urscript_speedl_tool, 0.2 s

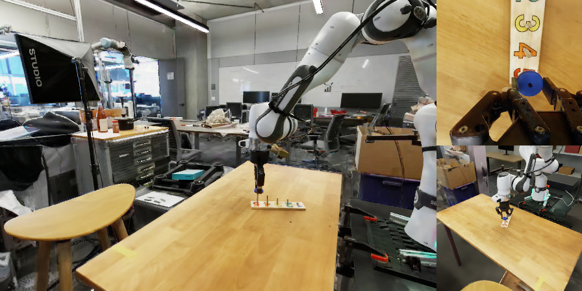R 164 366 849, 1 100 0, -5 0 -100, 37. Camera 445, 0 21 98, 100 0 0

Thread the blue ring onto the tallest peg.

speedl(in_tool([-0.014, 0.001, 0.004, 0.00, 0.00, 0.00]), a=5)
rq_move(255)
